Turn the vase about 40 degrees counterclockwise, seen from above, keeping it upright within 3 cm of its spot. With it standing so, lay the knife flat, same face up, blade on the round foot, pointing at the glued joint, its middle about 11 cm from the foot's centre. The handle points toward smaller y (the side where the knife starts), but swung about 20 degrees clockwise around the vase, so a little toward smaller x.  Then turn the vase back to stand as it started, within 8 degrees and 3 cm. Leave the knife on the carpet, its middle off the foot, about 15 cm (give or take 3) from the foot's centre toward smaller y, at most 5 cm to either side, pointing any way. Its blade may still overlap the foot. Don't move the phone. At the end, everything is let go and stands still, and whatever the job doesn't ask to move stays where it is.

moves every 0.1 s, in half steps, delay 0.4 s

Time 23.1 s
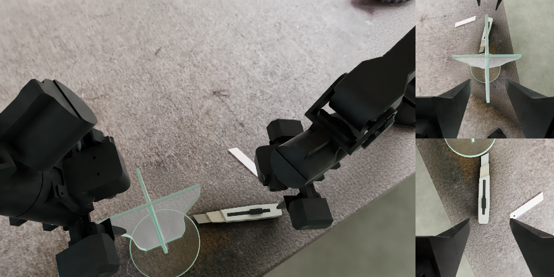C559 R529647313470595497486499599059 L468613291539591515538499407051

L500492500
L504494501499502502500
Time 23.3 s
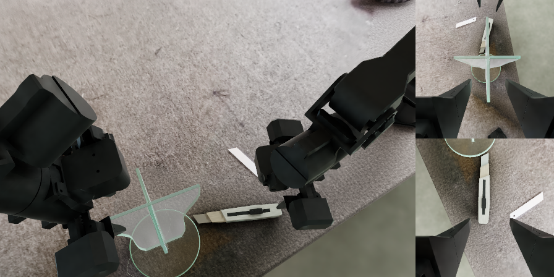C559 R529647313470595497486499599059 L468612291539591515538499407051

L506494502
L505494504
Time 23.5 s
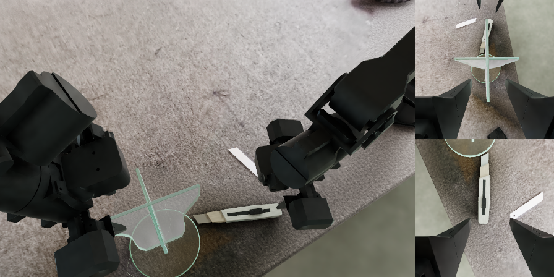C559 R529647313470595497486499599059 L468611291539591515538499407051

L505494504
L506494502
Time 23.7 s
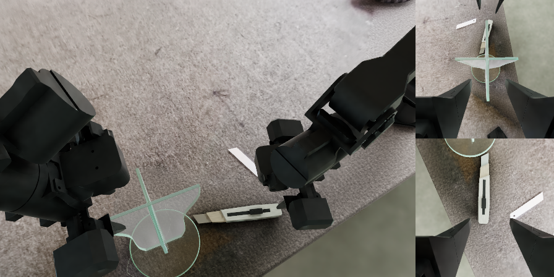C559 R529647313470595497486499599059 L468611291539591515538499407051

L506494502
L506494502497500501500
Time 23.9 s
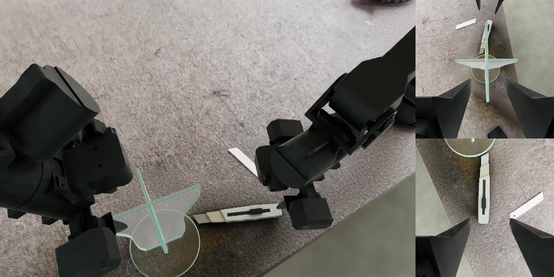C559 R529647313470595497486499599059 L469610291538591515537499407051

L505494504
L501496503
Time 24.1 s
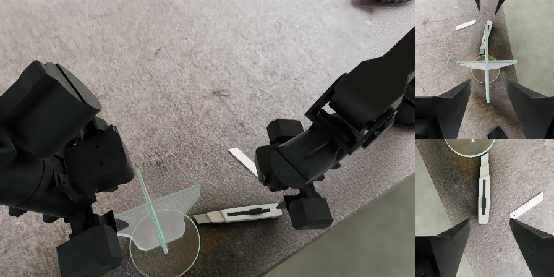C559 R529647313470595497486499599059 L470609291538591514537499407051

hold
hold
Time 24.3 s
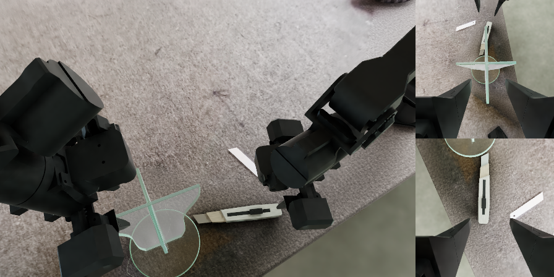C559 R529647313470595497486499599059 L470609292538591514537499407051

hold
hold
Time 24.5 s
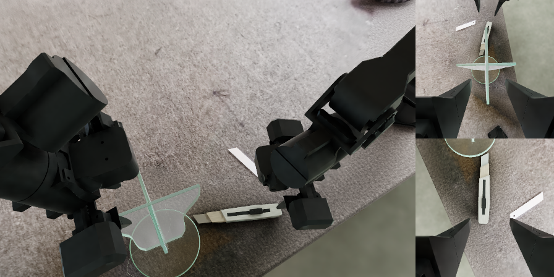C559 R529647313470595497486499599059 L471608292538592514537499407051

hold
hold
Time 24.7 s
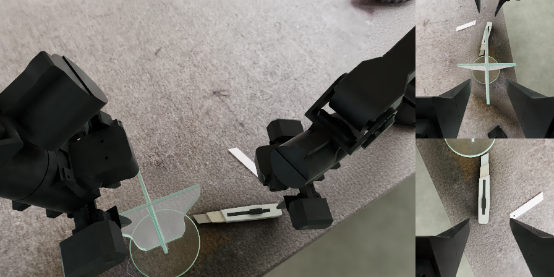C559 R529647313470595497486499599059 L471608292538592514537499407051

hold
hold
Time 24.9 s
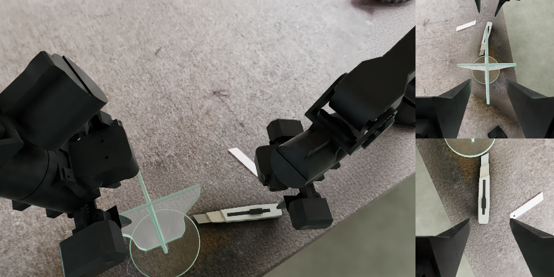C559 R529647313470595497486499599059 L471608292538592514537499407051

hold
hold
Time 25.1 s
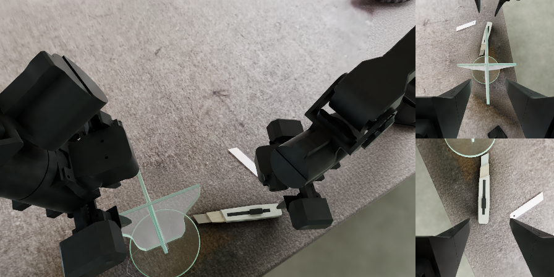C559 R529647313470595497486499599059 L471608292538592514537499407051

hold
hold
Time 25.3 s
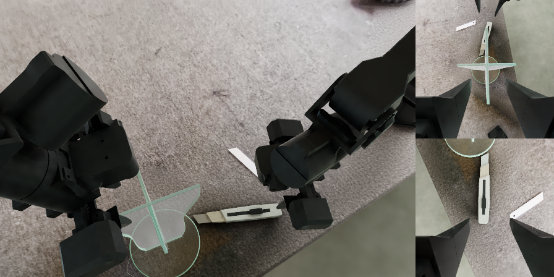C559 R529647313470595497486499599059 L471608292537592514537499407051

hold
hold
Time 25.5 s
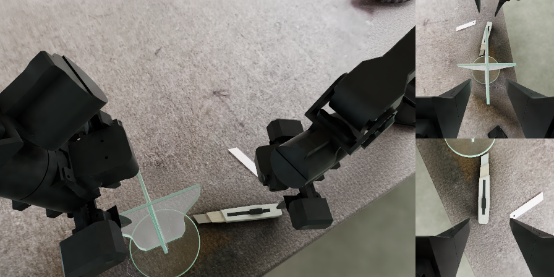C559 R529647313470595497486499599059 L470608292537592514537499407051

done
